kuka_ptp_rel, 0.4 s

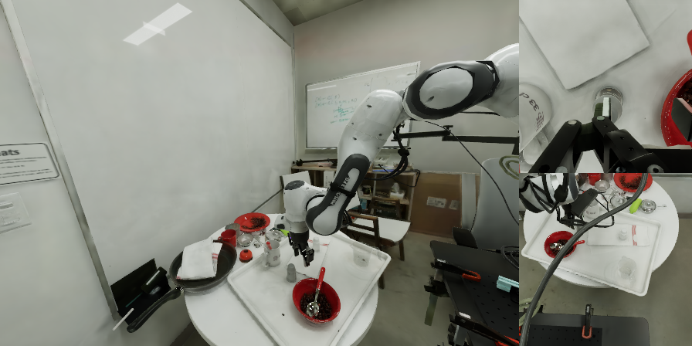R joints -4 49 2 -104 -21 152 -42, 617 -31 122, -1 -13 -99, -85 52 -6, 57. Camera 403 562 654, 53 -81 -24, -84 -53 -7

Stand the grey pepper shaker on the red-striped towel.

PTP_REL {A1 -2.44, A2 3.16, A3 1.81, A4 5.55, A5 4.92, A6 -1.02, A7 4.05}
GRIP(63.8)
